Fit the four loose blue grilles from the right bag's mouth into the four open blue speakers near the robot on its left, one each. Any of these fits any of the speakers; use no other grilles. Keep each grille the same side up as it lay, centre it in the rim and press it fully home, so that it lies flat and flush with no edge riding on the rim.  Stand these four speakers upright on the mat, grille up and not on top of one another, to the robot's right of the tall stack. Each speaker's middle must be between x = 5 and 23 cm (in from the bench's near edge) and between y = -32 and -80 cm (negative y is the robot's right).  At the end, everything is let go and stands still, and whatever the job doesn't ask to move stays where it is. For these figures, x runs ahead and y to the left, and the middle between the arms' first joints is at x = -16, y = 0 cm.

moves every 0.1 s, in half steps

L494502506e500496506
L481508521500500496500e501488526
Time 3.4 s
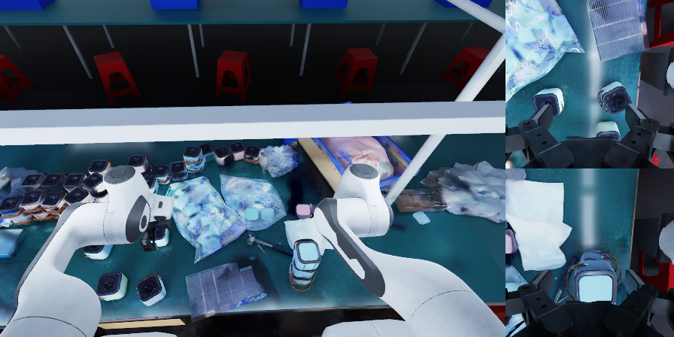C549 R568702350500600496505496400085e576614234 L420697346499600502506502400085e427615227

L458518544500500494500e499476558
L425534572500498490500e497462598
L388554593497498486500e490452641
L351576605497496486500e480450677
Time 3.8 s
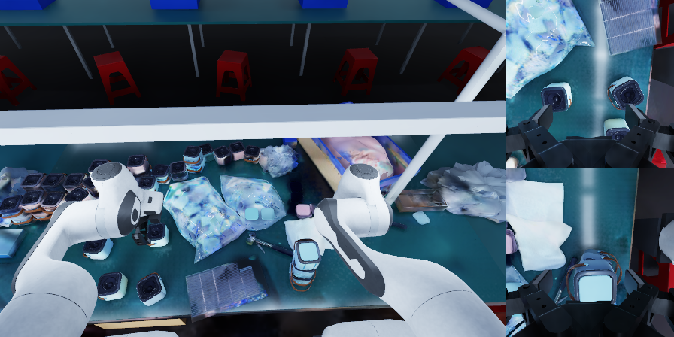C549 R568702350500600496505496400085e576614234 L409700354502600504508504400085e426611236

L319600606495492486500e465456704
L292620596495490488500e448472717
L271636577496490492500e432492719
L336604554496492496500e445502663
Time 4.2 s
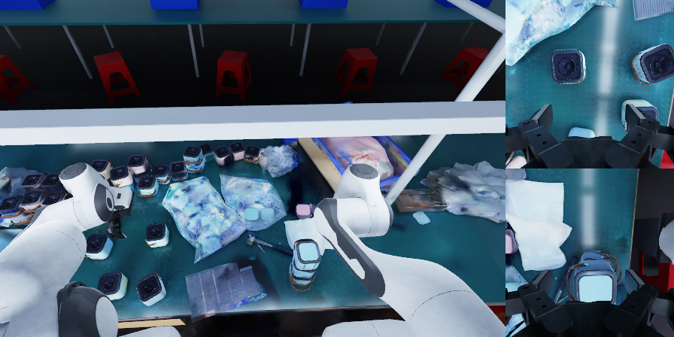C549 R568702350500600496505496400085e576614234 L378716365505600504513503401085e421607261

L333608532496492500500e439516651
L330608514496494502500e436528637
L314614495498494504500e428538629
L313614477496494506500e425544620
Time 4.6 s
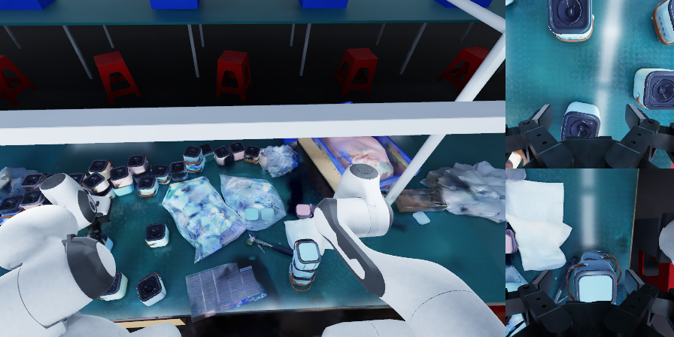C549 R568702350500600496505496400085e576614234 L355730366503600502517502401085e413609279

L338604469494494506500e433544601
L391576481496498504500e449536574
L444544499e470524547
L481518513
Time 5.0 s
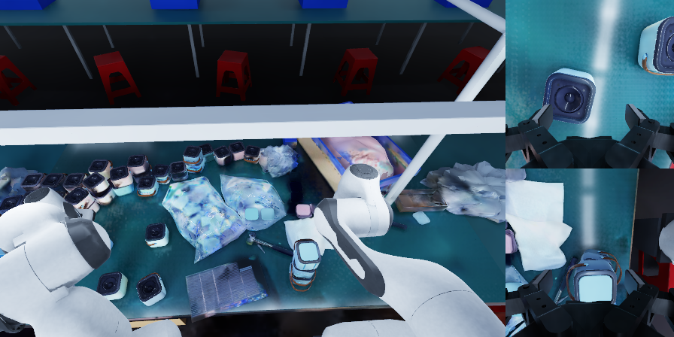C549 R568702350500600496505496400085e576614234 L334743360499600498519498402085e404615291

L499504516
L503500514
L505502512
L504502508
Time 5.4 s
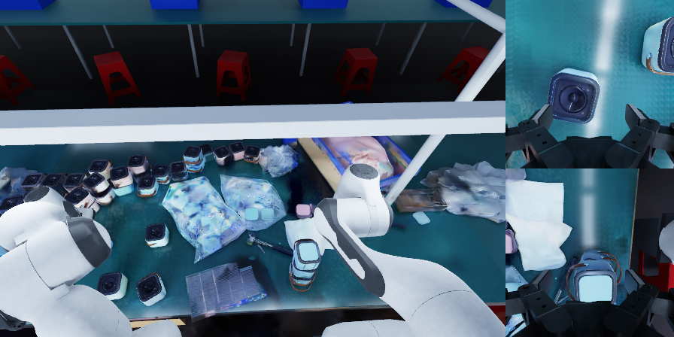C549 R568702350500600496505496400085e576614234 L334743361499600499519500402085e404615292

L502504504
L500504502
L498504500
L496504498
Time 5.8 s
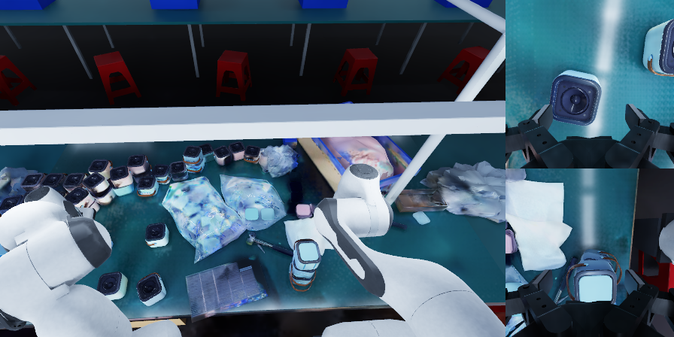C549 R568702350500600496505496400085e576614234 L334743362500600500518500402085e404615292

L496504498
hold
hold
hold
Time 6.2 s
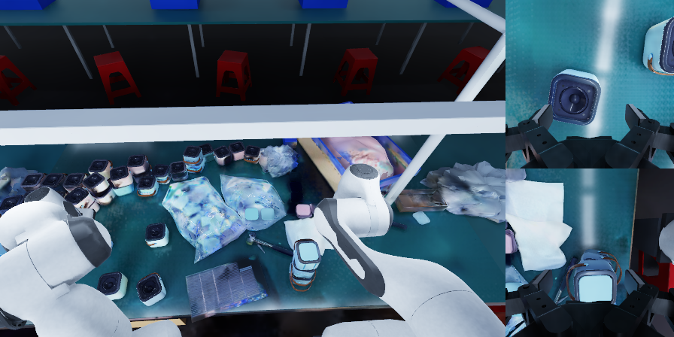C549 R568702350500600496505496400085e576614235 L334743361500600500519500402085e404615292

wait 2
R496498504500496500500e500498506
R483494519500488498500e503490522
R460488540500474494500e506480546
R427486565500456492500e506468580
R392488591497438488500e502458620
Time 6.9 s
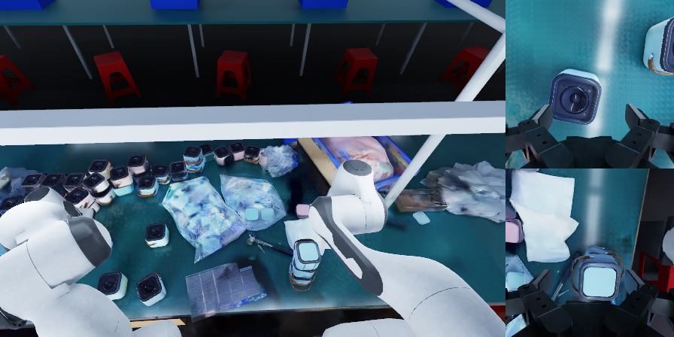C549 R562699353502600499517499401085e577613238 L334743362500600500519500402085e404615292

R353496613495422484500e491452661
R316508625495410482500e475452693
R272524625493400484500e452462716
R231542613491392484500e426480726
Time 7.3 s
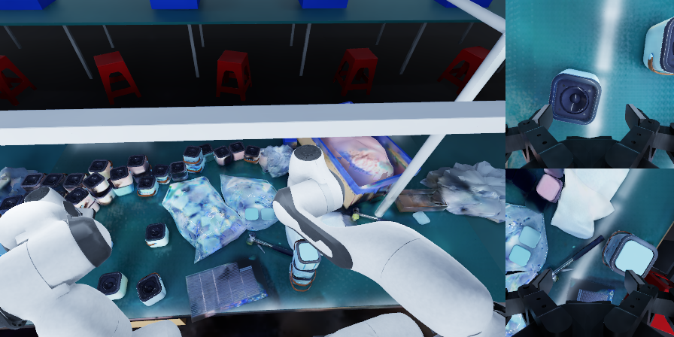C549 R534697367508600503558498418085e575608257 L334743362500600500519500402085e404615292

R302542581491420488500e434492675
R277554562493418488500e416510670
R247566538494408492500e395530661
R305550527496428494500e415528620
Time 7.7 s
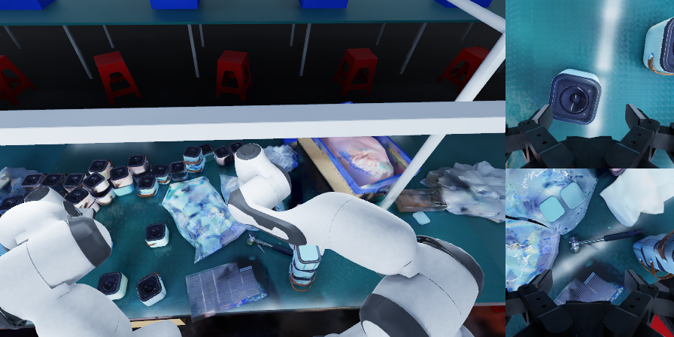C549 R499704373510599504587494451085e564608279 L334743361500600500519500402085e404615292

R262566497496420496500e393544621
R232586466494410498500e373562616
R295570475496428498500e398554589
R269588445494424498500e378572586
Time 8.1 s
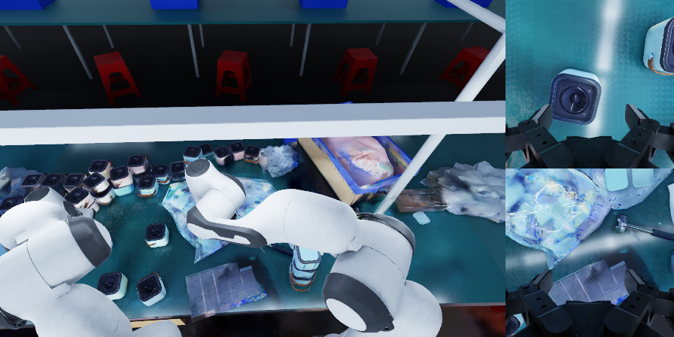C549 R464713366507600505599493488085e550614292 L334743361500600500519500402085e404615292

R260602419494420500500e365588576
R319580440496438500500e397572557
R308592415494436502500e386586547
R313596399494434504500e386594537
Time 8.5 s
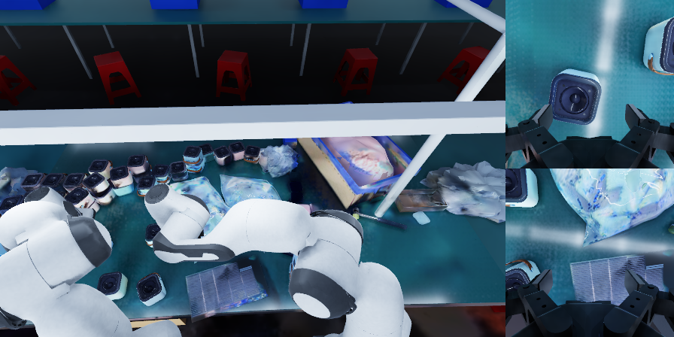C549 R435725350504600503597495522085e535624299 L334743361500600500519500402085e404615292

R314600382492432506500e385600525
R330598380494440504500e391600517
R365586398494452504500e408590510
R407564438498466502500e434570509
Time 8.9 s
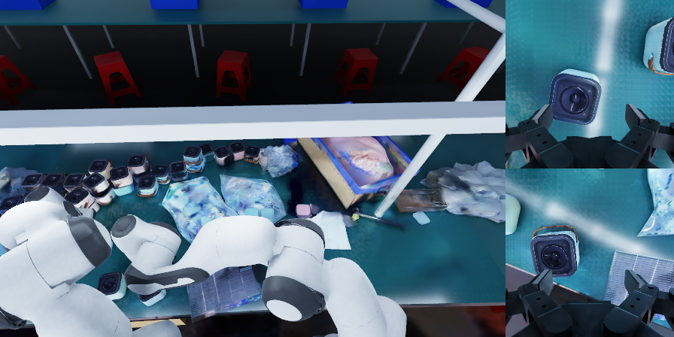C549 R412737330501600500587499549085e521635300 L334743361500600500519500402085e404615292

R445538481500480502500e462546510
R472518509500488502500
R487506521502492502500
R491504518502494500500
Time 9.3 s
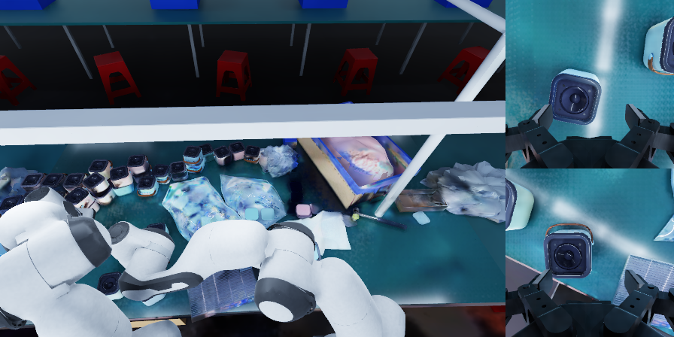C549 R408740328500600499585500553085e518638301 L334743361500600500519500402085e404615292

R493508512
R494510508
R496512504
R496510502
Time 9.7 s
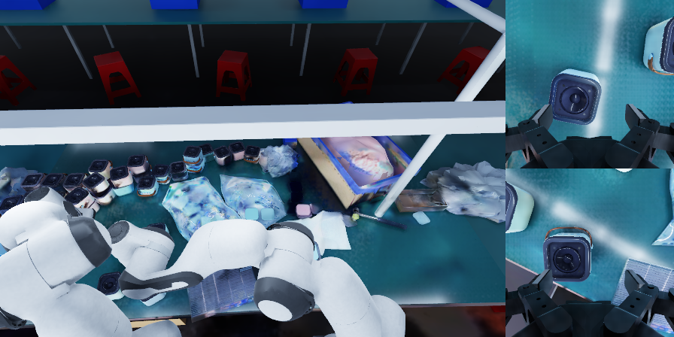C549 R407740329500600500584500554085e517639301 L334743361500600500519500402085e404615292

R498506500
hold
hold
R502496500
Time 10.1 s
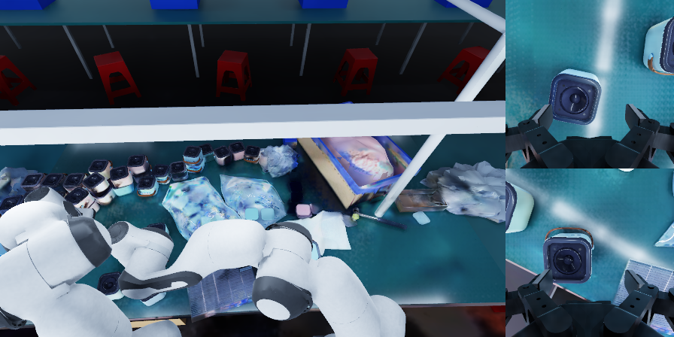C549 R407741329501600500584500555085e517640302 L334743361500600500519500402085e404615292

R502496500
hold
hold
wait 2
R504526496500502500460
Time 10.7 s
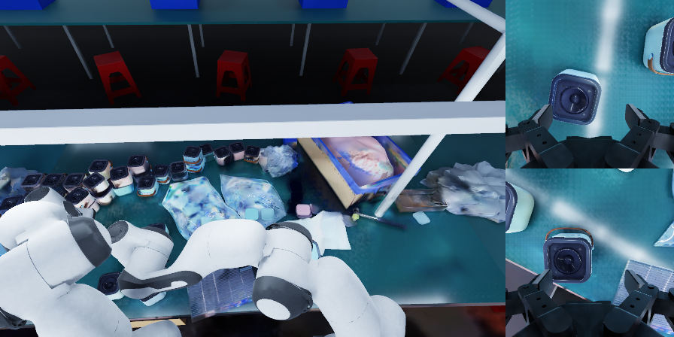C549 R407741329501600500584500555085e517640302 L334743361500600500519500402085e404615292

R506546494500502500460
R506556492500502500460
R504562494500504502462
R500556496502504504478
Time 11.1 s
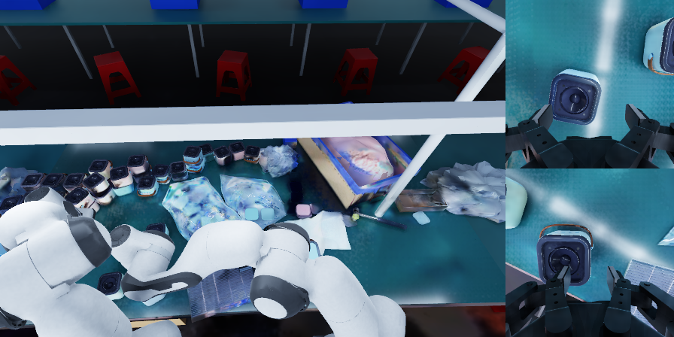C549 R408748328502600499583499555038e516643302 L334743361500600500519500402085e404615292

R500548498502506504485
R500538500502506504500
R500530502504506504500
R500526502504508504500
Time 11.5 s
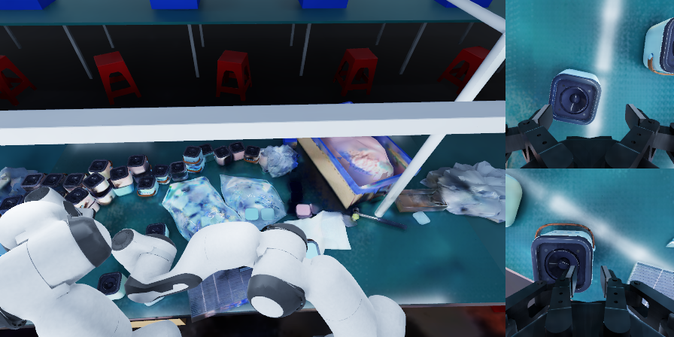C549 R407753328502600498583499556030e514645303 L334743361500600500519500402085e404615292

R500524502504508504500
R500524502504508504500
R500526502504506504500
R500522502504506504500
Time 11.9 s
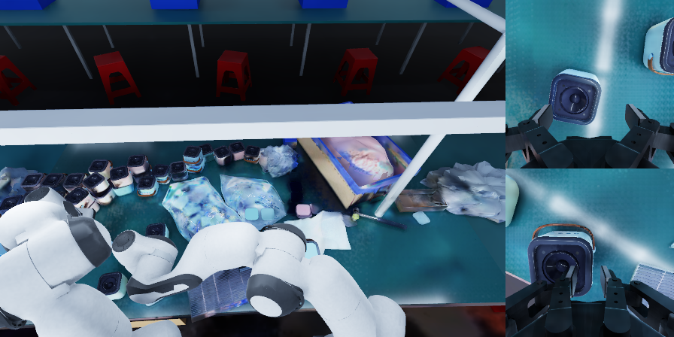C549 R408755328502600498583500555030e514646304 L334743361500600500519500402085e404615292

R500516502504506504500
R500512502504506502500
R500508502504506502500
R500506502504506502500
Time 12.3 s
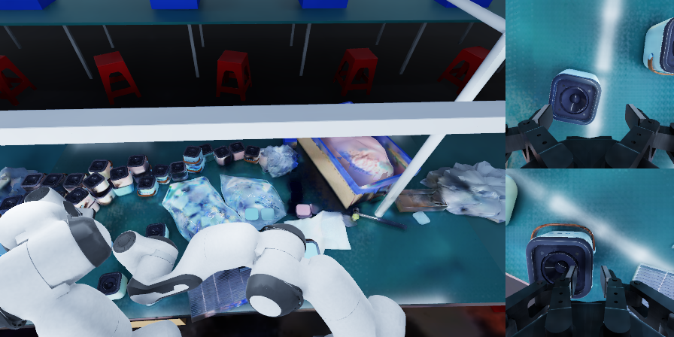C549 R408756328502600498583500555030e514646304 L334743361500600500519500402085e404615292

R500506502504506502500
R500506502504506502500
R500506500
hold
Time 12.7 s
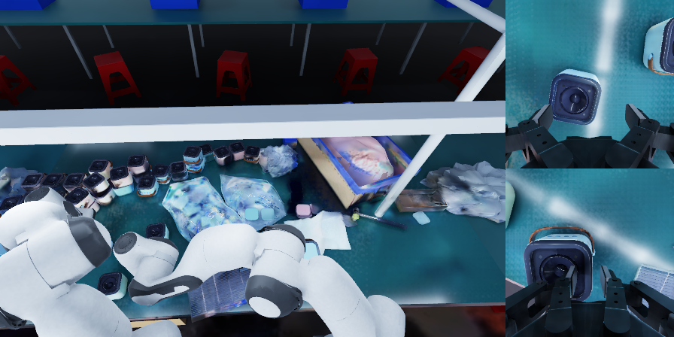C549 R407757328501600499585500553030e513646303 L334743361500600500519500402085e404615292

hold
R502496500
R502496502
R502496502
R502496502
R502496500
R502496500
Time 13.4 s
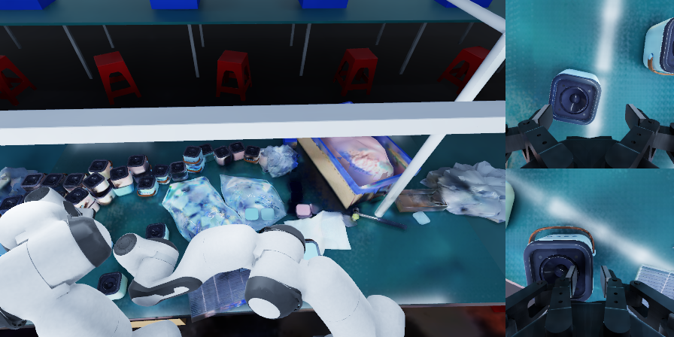C549 R407758328501600500585499553030e513646303 L334743361500600500519500402085e404615292

R502496500500500500470
R502496500500500500470
R502496500500500500471
R504498500500500500487
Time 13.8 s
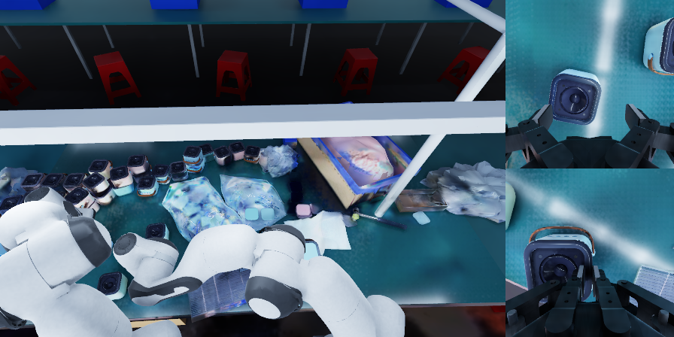C549 R407757328501600500585500553009e513646303 L334743361500600500519500402085e404615292

R504500498500500500491
R504500498500500500491
R504498498500500500491
hold
hold
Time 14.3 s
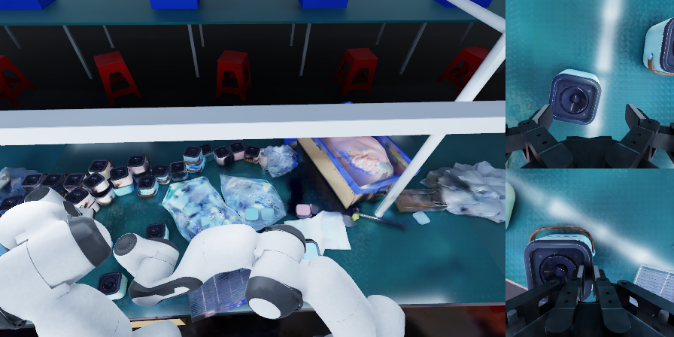C549 R407757328500600500585500553009e513646303 L334743361500600500519500402085e404615292

hold
hold
R500470500
R500440502
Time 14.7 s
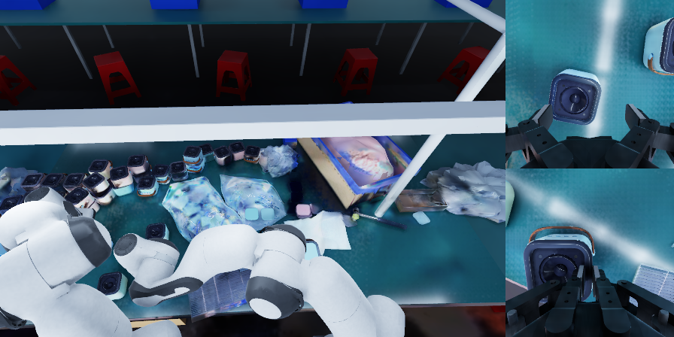C549 R408756328500600500585499553009e514644303 L334743361500600500519500402085e404615292

R508404502
R518374501
R538362498
R556362493
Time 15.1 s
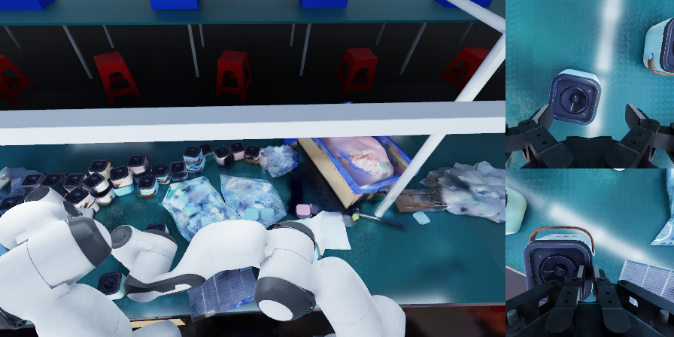C549 R410740330500600504585498552009e519637300 L334743361500600500519500402085e404615292

R576376491492498500491
R592390488490498500491
R594410488490496498491
R591424486490496498491
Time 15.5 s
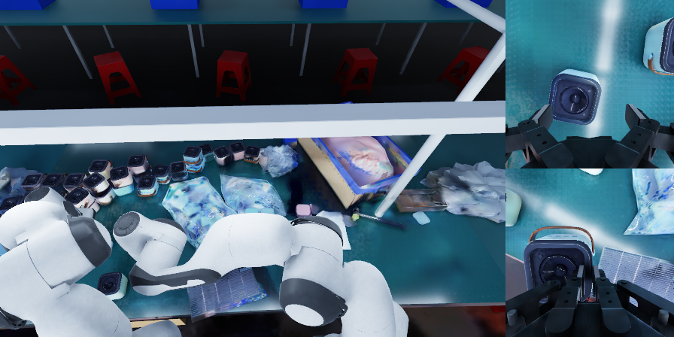C549 R422725331501600504586497552009e530625297 L334743361500600500519500402085e404615292

R561450483490496500491
R533470480490496502491
R509486480488496503491
R493494480488496503491
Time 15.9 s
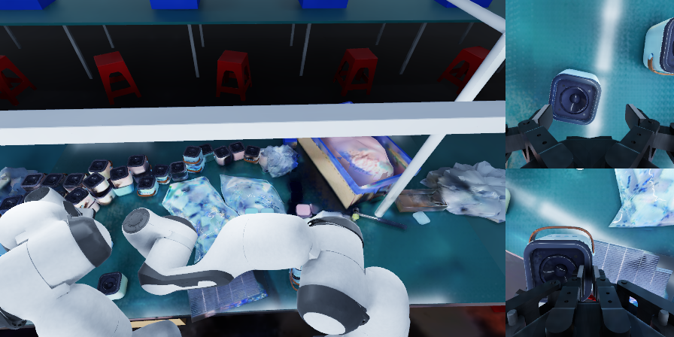C549 R429720331502600505586496552009e537620293 L334743361500600500519500402085e404615292

R485494483488496505491
R483492485488496505491
R486492491490498504491
R486492497494498502491
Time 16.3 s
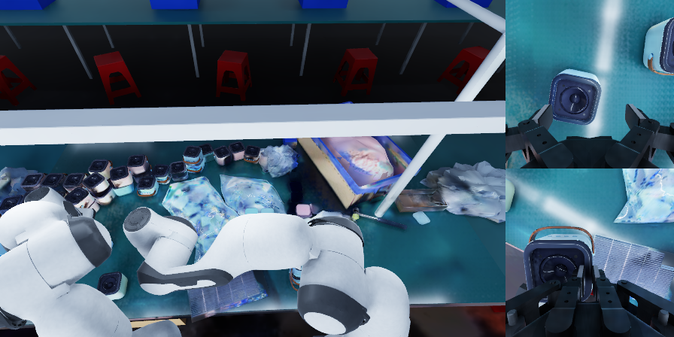C549 R429720329501600501585499553009e537620293 L334743361500600500519500402085e404615292

R488492501
R490494500
R494500500
R498504498
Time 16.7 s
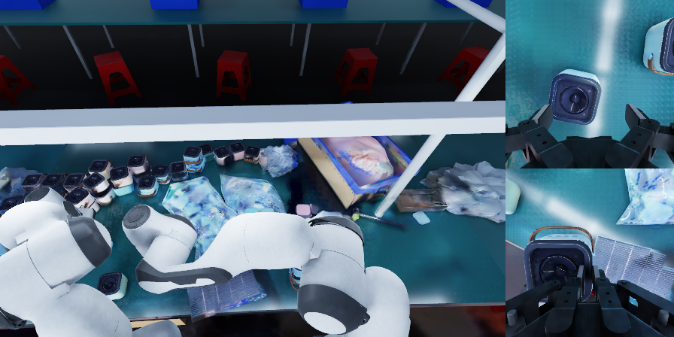C549 R428719329500600501585500553009e537620293 L334743361500600500519500402085e404615292

R500506500
R498506500
R496506500
R496504500
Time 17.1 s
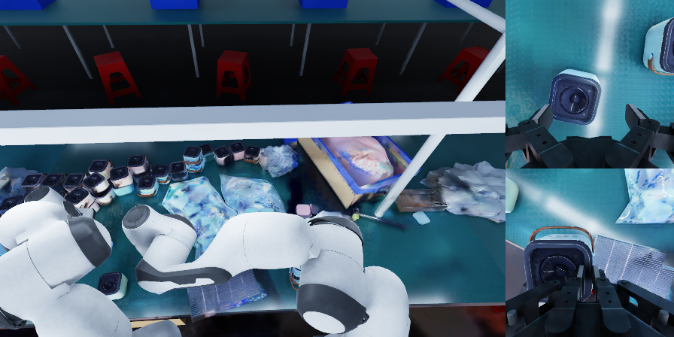C549 R428719329501600500585499553009e536620293 L334743361500600500519500402085e404615292

R496502500
hold
hold
hold
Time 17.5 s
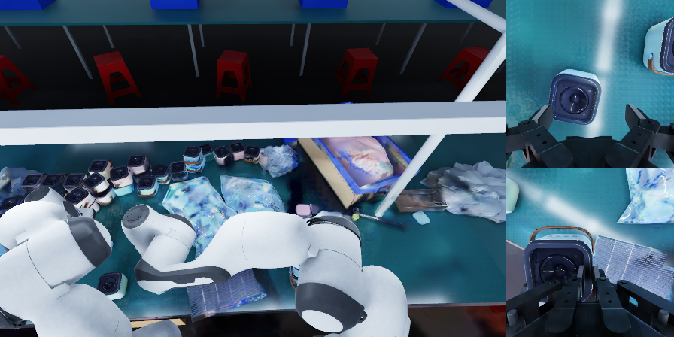C549 R427719329501600500585500553009e536621294 L334743361500600500519500402085e404615292

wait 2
R509502514500502500491e506498500
R530504549502510500491e512494505
R567508603504520498491e527492515
R618512667504532498491e543486522
R678516722506546496491e563480527
